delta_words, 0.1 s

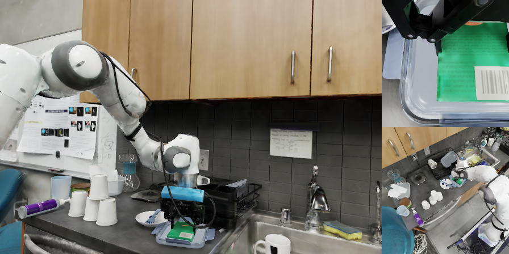R -14 367 850, -2 100 -1, 98 2 -20, 76. Camera 381, 0 -1 100, 100 -3 0

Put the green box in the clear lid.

R right 2 up 3 away 1 tipright 1 close 40
